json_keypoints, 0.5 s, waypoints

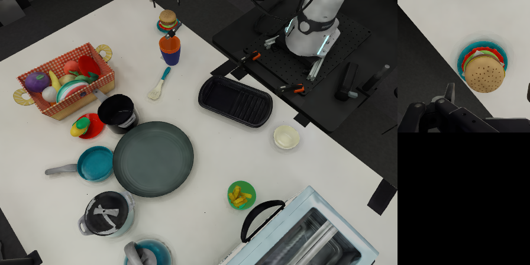R 294 -446 117, -8 -14 -99, 83 -55 1, 88. Camera 786 289 769, -30 -34 -89, -75 66 0
{"arm": {"points": [303.3, -429.9, 235.9, 249.1, -416.4, 116.7, 339.6, -476.1, 118.0]}}

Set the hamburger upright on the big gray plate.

{"arm": {"points": [299.7, -451.5, 162.9, 244.2, -431.9, 45.1, 326.4, -502.5, 44.4]}}
